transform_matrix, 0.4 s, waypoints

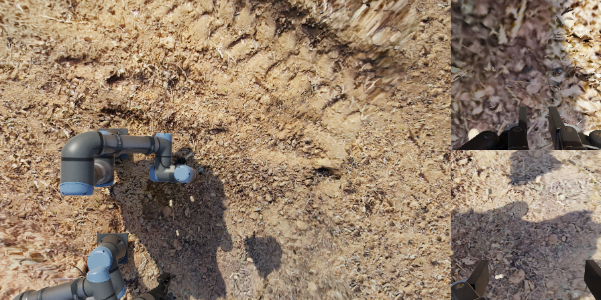R 379 -329 456, 47 3 -88, 1 -100 -2, 87. L 446 108 102, 11 -11 -99, 82 57 3, 22. Camera 562 250 1991, 2 0 -100, 100 0 2
right matrix: 0.885 0.009 0.466 0.379 -0.004 -1.000 0.026 -0.329 0.466 -0.025 -0.884 0.456; gripper: 0.087
left matrix: -0.564 0.818 0.113 0.446 0.811 0.574 -0.110 0.108 -0.155 0.029 -0.987 0.102; gripper: 0.022

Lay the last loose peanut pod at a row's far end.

left matrix: -0.587 0.807 0.058 0.279 0.803 0.590 -0.087 0.132 -0.104 -0.004 -0.995 0.054
